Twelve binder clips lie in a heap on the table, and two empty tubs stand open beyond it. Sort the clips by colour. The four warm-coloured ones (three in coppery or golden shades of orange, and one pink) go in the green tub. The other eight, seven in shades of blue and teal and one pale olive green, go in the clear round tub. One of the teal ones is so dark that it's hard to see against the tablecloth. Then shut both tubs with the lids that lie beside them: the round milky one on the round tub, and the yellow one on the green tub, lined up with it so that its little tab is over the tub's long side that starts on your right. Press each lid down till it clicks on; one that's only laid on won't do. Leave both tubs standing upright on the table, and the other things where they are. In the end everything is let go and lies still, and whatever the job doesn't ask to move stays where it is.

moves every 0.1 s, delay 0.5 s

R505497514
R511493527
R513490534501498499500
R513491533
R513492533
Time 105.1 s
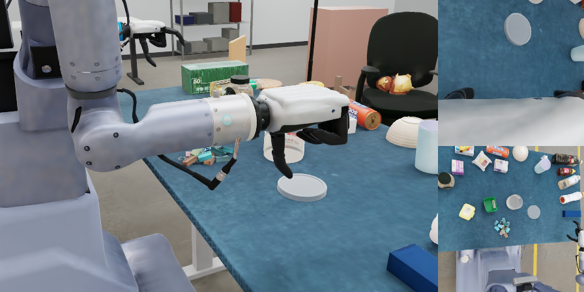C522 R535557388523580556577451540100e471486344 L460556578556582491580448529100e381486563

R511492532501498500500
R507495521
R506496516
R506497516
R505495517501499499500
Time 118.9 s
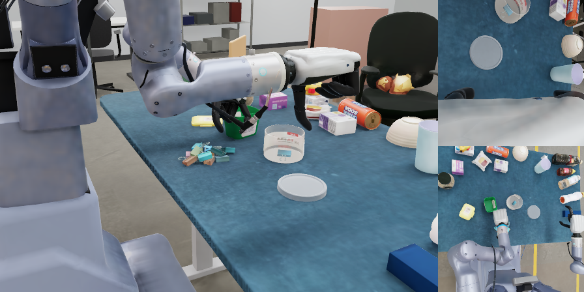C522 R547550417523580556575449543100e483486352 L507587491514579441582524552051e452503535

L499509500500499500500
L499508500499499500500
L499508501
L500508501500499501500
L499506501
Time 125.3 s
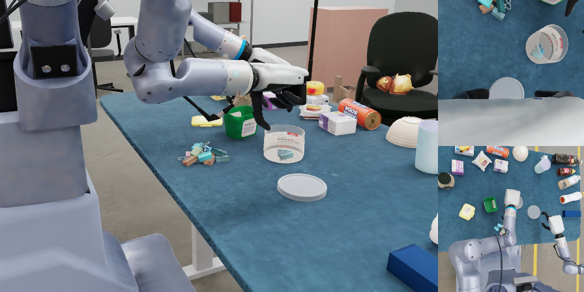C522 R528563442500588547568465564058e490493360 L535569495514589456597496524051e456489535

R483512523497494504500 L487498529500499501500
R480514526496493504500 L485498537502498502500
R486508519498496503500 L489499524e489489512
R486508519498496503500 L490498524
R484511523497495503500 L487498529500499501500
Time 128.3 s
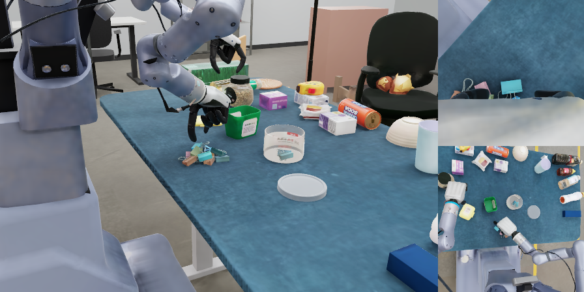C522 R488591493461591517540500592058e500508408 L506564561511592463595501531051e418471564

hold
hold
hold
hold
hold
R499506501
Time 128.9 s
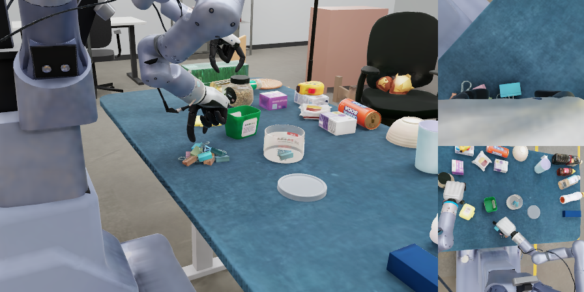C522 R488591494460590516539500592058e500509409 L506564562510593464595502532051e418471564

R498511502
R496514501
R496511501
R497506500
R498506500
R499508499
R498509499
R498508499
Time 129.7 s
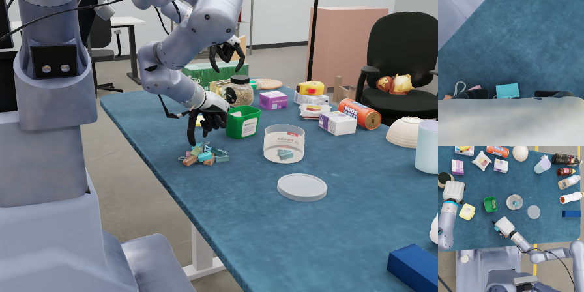C522 R488595495460590517539500592058e499511409 L506564562510593464595502532051e417470564

R498507499
R498504499
R498502499
hold
hold
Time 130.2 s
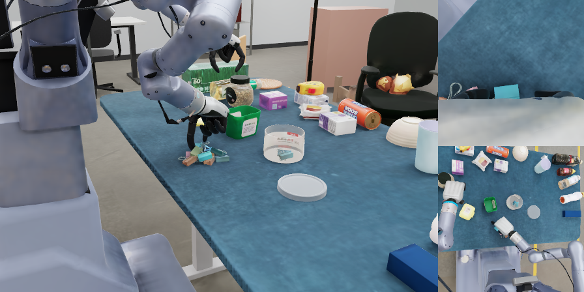C522 R488598495460590517539500592058e498513410 L506564562510593464595502532051e417470564

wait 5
R499500501500500500491
R498500501500500500491
R499500501500500499481
R500500501500500500481
R500500500500500500481
R501500500500500500482
R501499500500500500483
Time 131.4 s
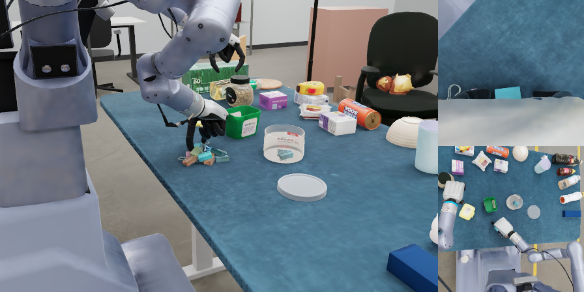C522 R487599495460590517539500592052e497514410 L506564562510593464595502532051e417470564

R501500500500500500491
R512480498501500500491
R524460497501499499491
R535465497
R533480496501498499490
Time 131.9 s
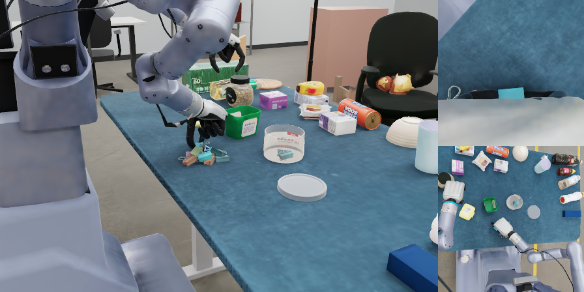C522 R487599495460590517539500592031e498514410 L506564562510593464595502532051e417470564

R533488494
R526491496
R526491496501499500490
R529490495
R539489493501500498490
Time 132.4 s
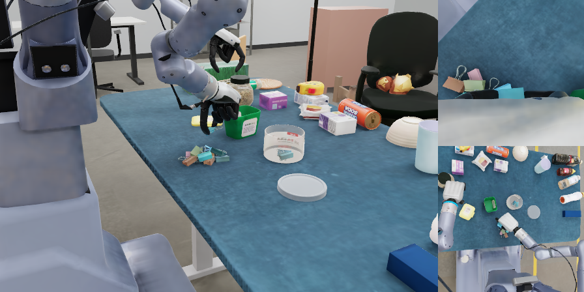C522 R496588494461590517538499593031e503503406 L506564562510593464595502532051e417470564

R526492496
R526494495501499499490
R528493495
R533492493501499499490
R525493496
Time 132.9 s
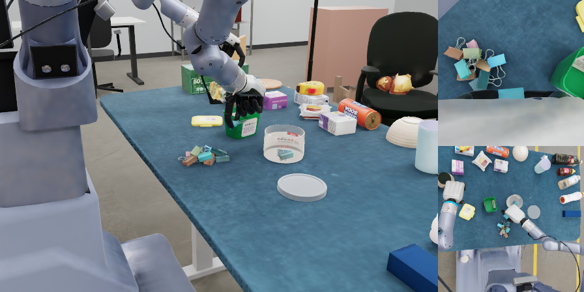C522 R511583492460590518536498593030e505496399 L506564562510593464595502532051e417470564

R515497497
R509503499
R508508499
R509509498
R507507499
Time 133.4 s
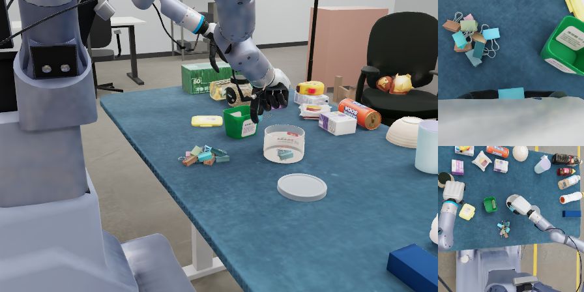C522 R525579490461590518534495594030e504497392 L506564562510593464595502532051e417470564

R506506499
R505505499
R505505499
R505505499
R504505499
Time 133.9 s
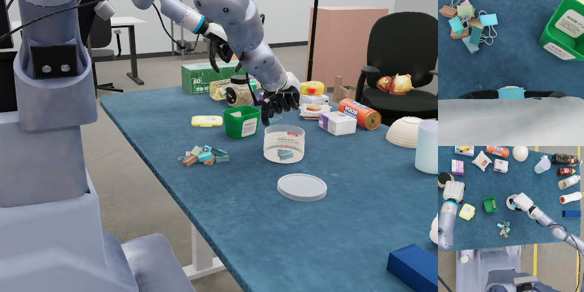C522 R530581489461590518534495594030e502503390 L506564562510593464595502532051e417470564

R502503500e495510499
hold
hold
hold
hold
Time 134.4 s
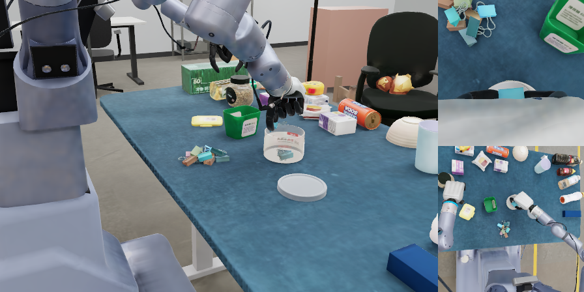C522 R533584488461590518533495594030e500509389 L506564562510593464595502532051e417470564

hold
hold
hold
R500499500500499500531e498504498
R500498500500499500531e498504498
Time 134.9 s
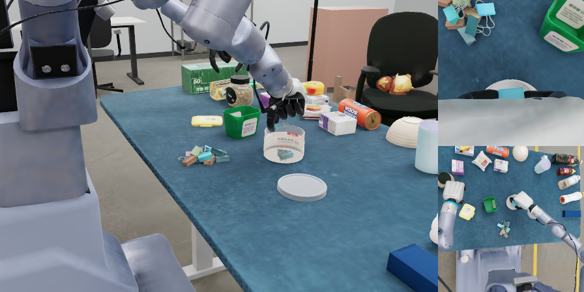C522 R533584488461590519534495594030e499510389 L506564562510593464595502532051e417470564

R500497500501500500517
R500496500500500499505
R485491502497497502500e516467506
R473487503494493503500
R475489502495494504500
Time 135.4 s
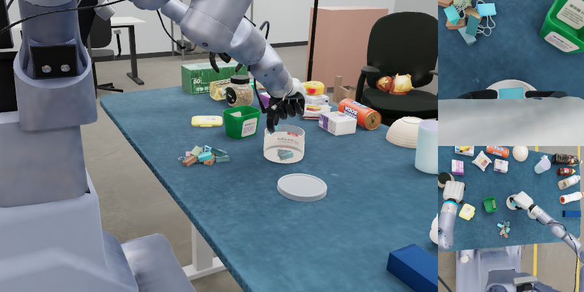C522 R533584488461590518533495594042e499510389 L506564562510593464595502532051e417470564

R475500502494493503500
R469508503493493504500
R464511504493491505500
R466511504493491505500
R465512504493492506500
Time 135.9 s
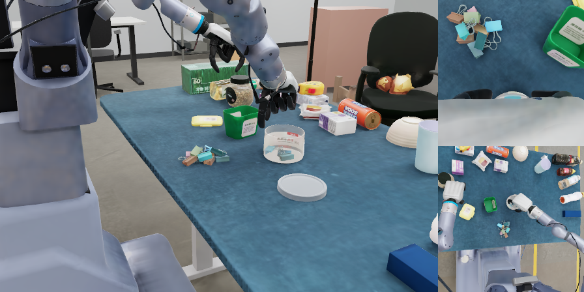C522 R527580489457589513529500596050e504499392 L506564562510593464595502532051e417470564

R465512504493492506500
R468514503493492505500
R473514504494493504500
R477512503495494504500
R482510502496495504500
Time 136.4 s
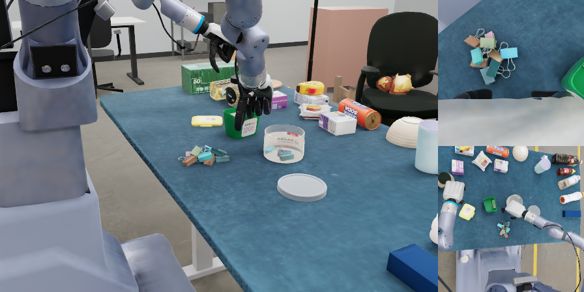C522 R511585491449586497517513598050e506492401 L506564562510593464595502532051e417470564

R488506502497497502500
R493506502
R496508501499498500500e498513499
R496509500e497515497
R498508500
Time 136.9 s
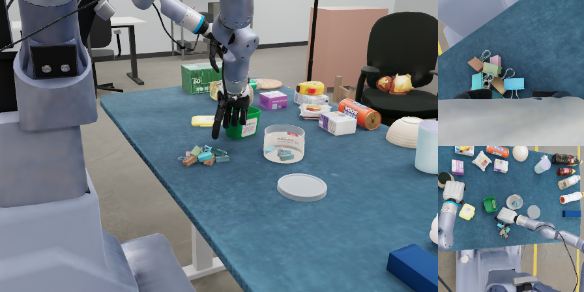C522 R498591492443580482504525597050e505492410 L506564562510593464595502532052e417470564

R497507501
R498507500
R498507501
R498504501
R498501500
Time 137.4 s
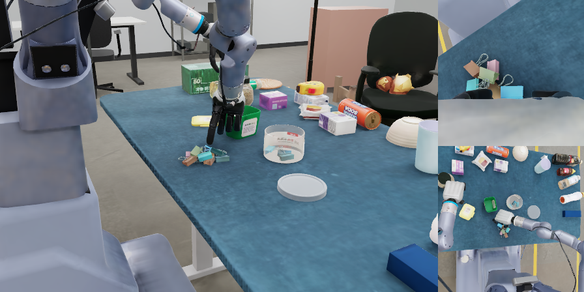C522 R495595492442579478501527596051e504497412 L506564562510593464595502532052e417470564

hold
hold
hold
hold
R500503500500499501491
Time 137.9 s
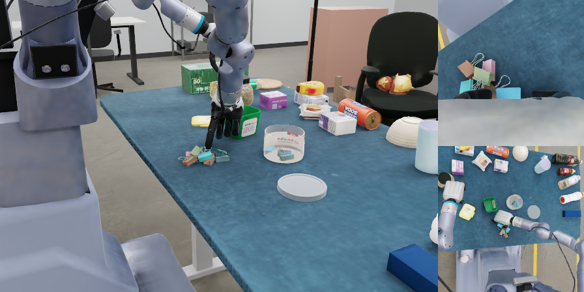C522 R494598493442579479501527596051e503500412 L506564562510593464595502532052e417470564

R500505500500500501491
R499504500500501501481
R499503499499500500481
R500502500499500500481
R500501500500499500483
R500501499500499500491
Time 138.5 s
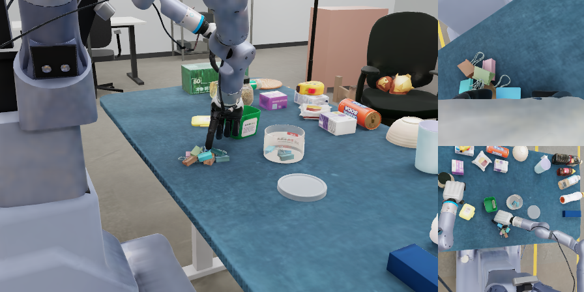C522 R494598493442579478500527596049e503501412 L506564562510593464595502532052e417470564

R499501499500500500491
R506479498503504499491
R513456497506506499490
R527459499508507498490
R531475498508507498490
